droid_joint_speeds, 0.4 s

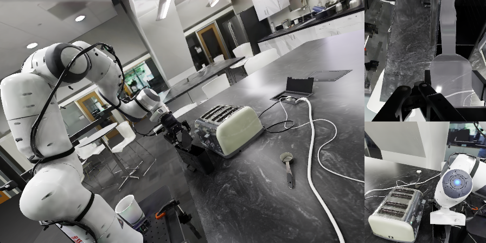R joints 8 21 40 -124 -43 108 149, 393 253 163, 10 -56 -82, 97 23 -4, 57. Camera 326 -534 512, 12 95 -30, 84 -26 -48

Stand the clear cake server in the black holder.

[0.07, 0.01, -0.08, 0.01, 0.01, 0.02, 0.02, 0.81]
